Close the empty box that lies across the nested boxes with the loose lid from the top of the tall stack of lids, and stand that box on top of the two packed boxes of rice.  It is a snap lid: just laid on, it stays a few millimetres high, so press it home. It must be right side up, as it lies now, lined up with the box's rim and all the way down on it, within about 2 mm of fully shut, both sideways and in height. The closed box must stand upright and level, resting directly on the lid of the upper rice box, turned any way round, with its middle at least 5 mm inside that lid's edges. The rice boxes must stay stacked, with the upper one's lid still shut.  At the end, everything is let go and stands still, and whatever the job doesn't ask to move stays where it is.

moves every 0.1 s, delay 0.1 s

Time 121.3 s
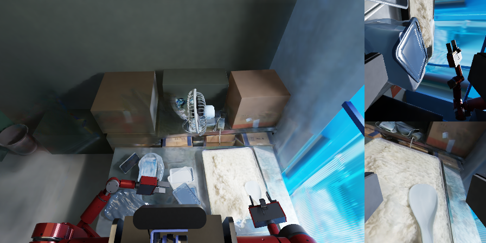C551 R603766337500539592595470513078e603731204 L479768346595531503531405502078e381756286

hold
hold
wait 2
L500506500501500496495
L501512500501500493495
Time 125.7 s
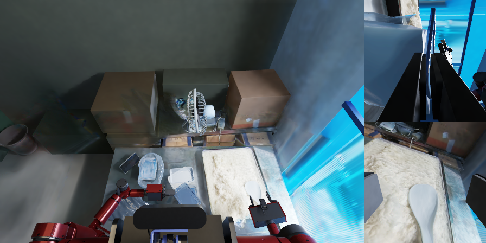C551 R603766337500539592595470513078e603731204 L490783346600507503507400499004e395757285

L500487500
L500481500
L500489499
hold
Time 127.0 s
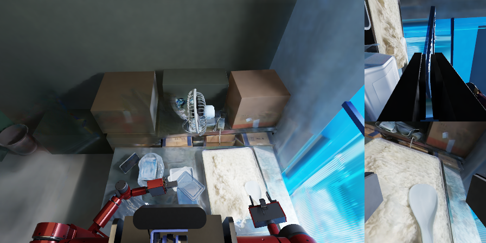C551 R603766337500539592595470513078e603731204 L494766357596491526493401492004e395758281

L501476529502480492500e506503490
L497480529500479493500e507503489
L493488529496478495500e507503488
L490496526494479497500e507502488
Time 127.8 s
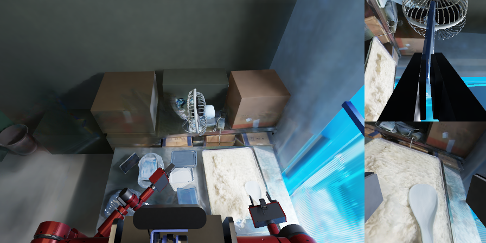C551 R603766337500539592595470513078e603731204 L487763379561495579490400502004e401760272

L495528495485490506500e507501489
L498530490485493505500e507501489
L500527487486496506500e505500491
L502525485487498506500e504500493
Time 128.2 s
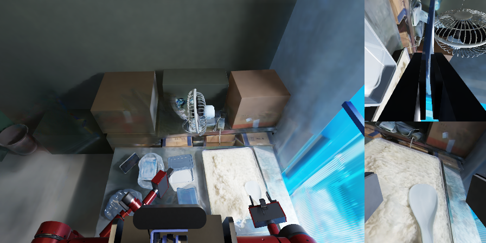C551 R603766337500539592595470513078e603731204 L485776376551520584499403523004e403760268

L503519486490499504500e503500494
L502514488492500503500e503500495
L502507492496501501500e501500497
L501503497e500500499
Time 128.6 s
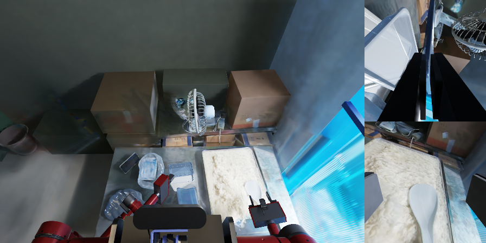C551 R603766337500539592595470513078e603731204 L486782371549532581503406535004e404760266

hold
hold
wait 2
L501504498501500502500
L501508497
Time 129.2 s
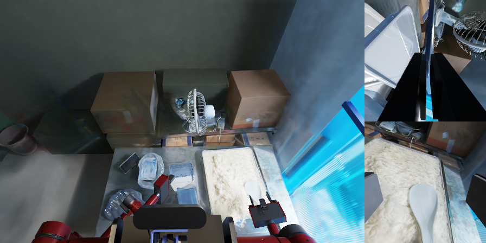C551 R603766337500539592595470513078e603731204 L486783370549532581504406534004e404760265

L502510496501501502500
L502510496501501503500
L501508497
L501506497
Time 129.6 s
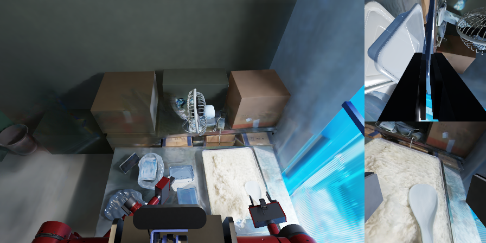C551 R603766337500539592595470513078e603731204 L487787369549532581508406533004e405760264

L501505498
L501504498
L500502499
L500501499
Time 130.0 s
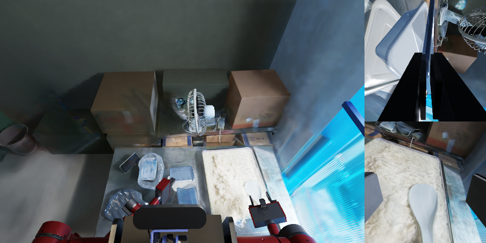C551 R603766337500539592595470513078e603731204 L487789368549532581508406533004e406760263

L500501500500500499514
L500501500500500499505
L500500500500500500495
hold
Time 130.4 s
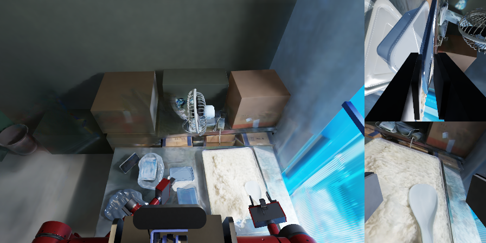C551 R603766337500539592595470513078e603731204 L487789368549532581507406533008e406760262

hold
hold
hold
L500500500500500500512
L500500500500500500512
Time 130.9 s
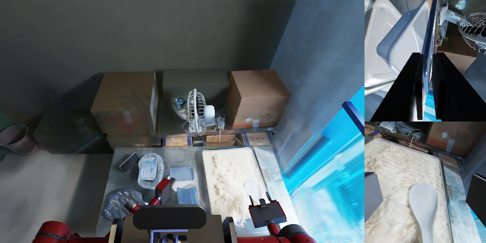C551 R603766337500539592595470513078e603731204 L487789368549532581507406533016e406760262

hold
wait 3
L499500499
L498500498
L497500495
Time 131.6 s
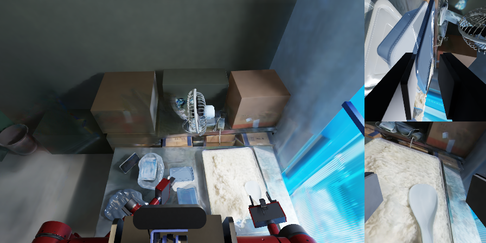C551 R603766337500539592595470513078e603731204 L487789368549532581507406533019e406760262

L496500493
L495501490
L493501488
L493501489
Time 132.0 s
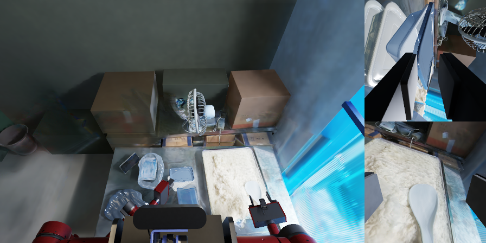C551 R603766337500539592595470513078e603731204 L485789364549532581507406533019e404760259

L495497492
L496492493
L498482495500500500527
L499474497500500500527
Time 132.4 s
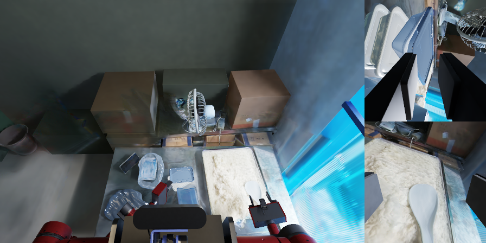C551 R603766337500539592595470513078e603731204 L483785361549532581507406533035e402761256

L500472499501500500540
L500472499501500500532
L500484500500500500516
L500496500
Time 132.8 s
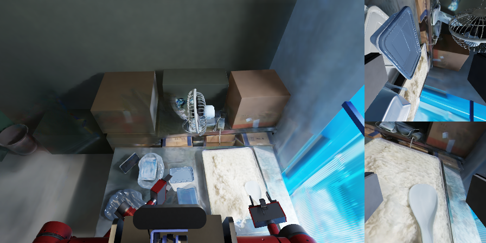C551 R603766337500539592595470513078e603731204 L483775361549532581507406533077e401761257

hold
hold
L500498501e500500500
L501495505502499499500e500500503
L501490511505499497500e501500506
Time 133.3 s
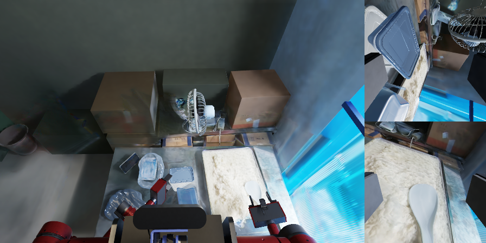C551 R603766337500539592595470513078e603731204 L483774362548531582506405532077e401761258

L502485515507499497500e502500508
L503481520509498496500e503500511
L506476521511499495500e504500514
L508472521512501494500e504499516
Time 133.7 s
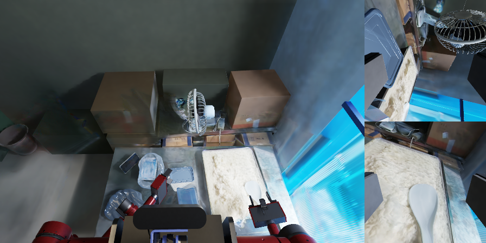C551 R603766337500539592595470513078e603731204 L484766370548516586500402518078e402761262

L511469520513503494500e505499518
L514468518514504494500e506498520
L519466515514507494500e506497522
L524468510513510495500e506496524
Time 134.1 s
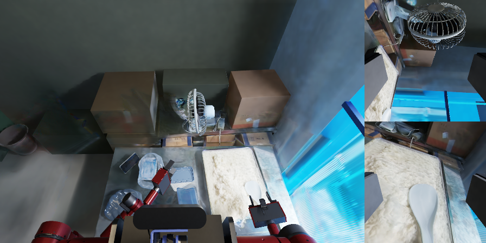C551 R603766337500539592595470513078e603731204 L491752377555493583491400498078e405760271

L528471506512513497500e507495525
L532476500512516499500e507494525
L531482498509517500500e508493524
L533490495506518504500e507492525
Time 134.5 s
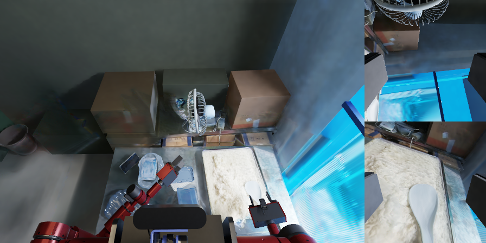C551 R603766337500539592595470513078e603731204 L504742378572479566486402485078e407757281

L534499490505520507500e508490526
L530508491501519509500e507489525
L525516493499517512500e507488525
L520523494497516515500e507488523
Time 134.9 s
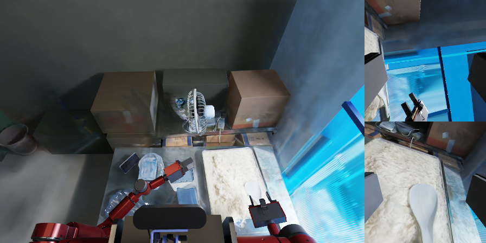C551 R603766337500539592595470513078e603731204 L518746373591490541495401486078e410753291

L513529497495513517500e507487522
L507532500494510518500e506487521
L500534502492508520500e506487520
L493532506492505520500e506487518
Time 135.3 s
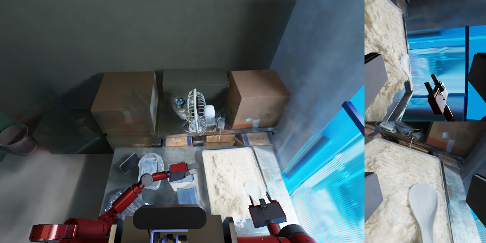C551 R603766337500539592595470513078e603731204 L521761372595521524522403496078e413748300

L489532509492502519500e506487517
L485528511492500518500e506488515
L482525512494499517500e505488513
L482520512495497515500e504490511
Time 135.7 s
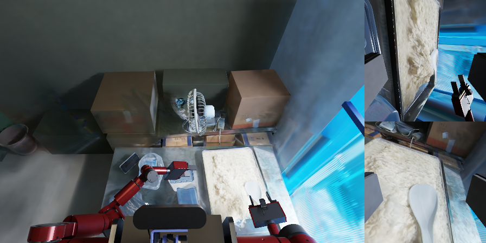C551 R603766337500539592595470513078e603731204 L514775376585549518549413507078e415743307

L483516511495497513500e503491509
L485511509496497510500e503493507
L489507507498497507500e502495505
L494504504499498504500e501497503
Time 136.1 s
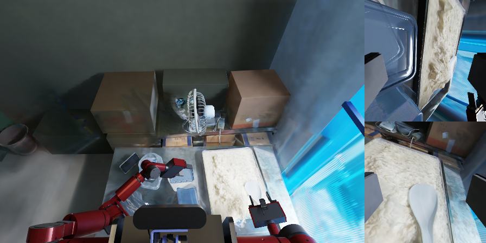C551 R603766337500539592595470513078e603731204 L508781379575563519561422515078e416740310

L498501501e501499501
L500500500
hold
hold
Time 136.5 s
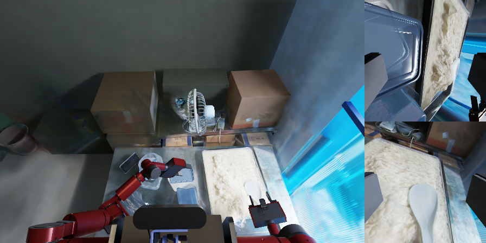C551 R603766337500539592595470513078e603731204 L507781380574564519562423516078e416739310

hold
L500501500
L500502500
L500503500
L500503500
L500502500
L500502500
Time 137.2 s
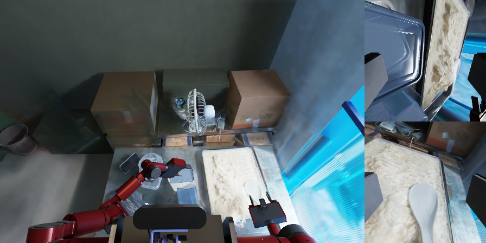C551 R603766337500539592595470513078e603731204 L507782380574564519562423516078e416739310

L500503500
L499503500e495498504
L499502500e495498505
L499502501
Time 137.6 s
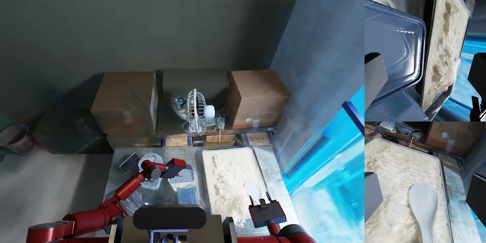C551 R603766337500539592595470513078e603731204 L507783380574564519562423516078e415739311

L500502500
L500502500
L500503500
L500502500
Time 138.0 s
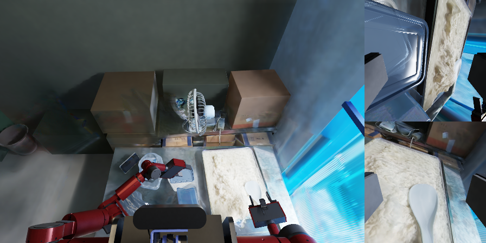C551 R603766337500539592595470513078e603731204 L507784380574564519562423516078e415739311

L500502500
L500502500
L500503500
L500503500
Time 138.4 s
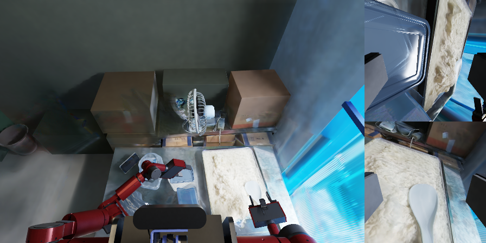C551 R603766337500539592595470513078e603731204 L507785380574564519562423516078e415739311

L500502500
L500502500
L500502500
L500502500
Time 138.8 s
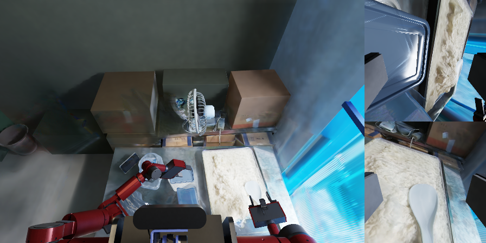C551 R603766337500539592595470513078e603731204 L507785380574564519562423516078e415739311

L500502500
L499503500
L500500500
L500500500
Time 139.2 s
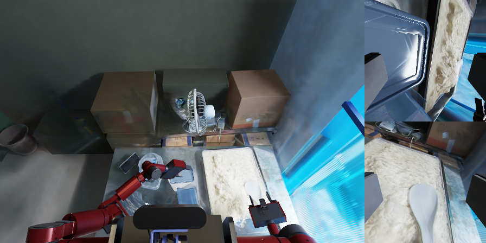C551 R603766337500539592595470513078e603731204 L507786380575564519562423516078e415739311

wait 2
L500493500
L500486500
L491478498
L482472496
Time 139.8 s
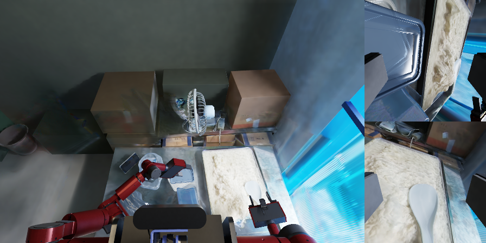C551 R603766337500539592595470513078e603731204 L506780379574564519562423516078e413740311

L478472496
L476472496
L476472496
L476472496
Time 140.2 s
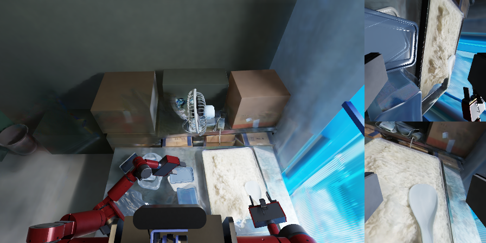C551 R603766337500539592595470513078e603731204 L496767377574564519562423516078e408742310

L486485498
L497497500
hold
hold
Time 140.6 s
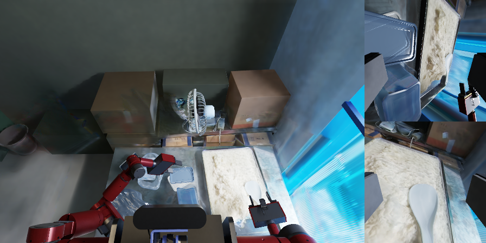C551 R603766337500539592595470513078e603731204 L493763376574564519562423516078e405743310

hold
hold
hold
hold
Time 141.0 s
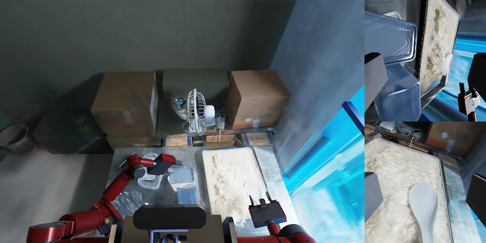C551 R603766337500539592595470513078e603731204 L493763376574564519562423516078e405743310

hold
hold
hold
hold
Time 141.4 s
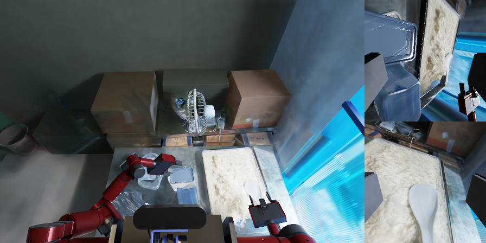C551 R603766337500539592595470513078e603731204 L493763376574564519562423516078e405743310

hold
hold
hold
hold
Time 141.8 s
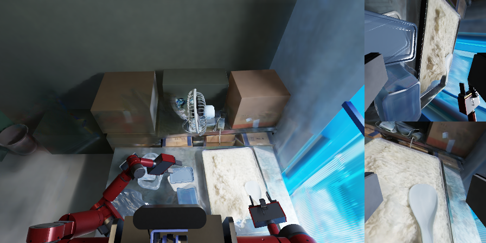C551 R603766337500539592595470513078e603731204 L493763376574564519562423516078e405743310

done
